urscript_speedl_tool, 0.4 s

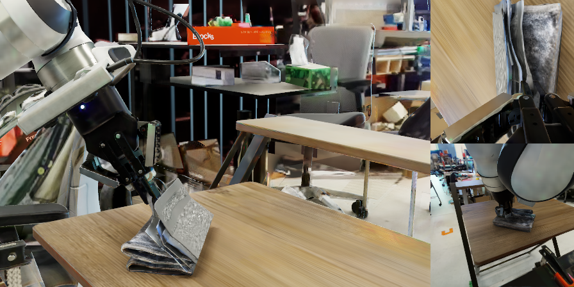R -92 220 720, 53 84 -12, -83 54 12, 9. Camera 296, 0 20 98, 100 0 0

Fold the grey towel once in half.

speedl(in_tool([0.001, 0.038, 0.014, 0.07, -0.01, 0.01]), a=5)
rq_move(254)
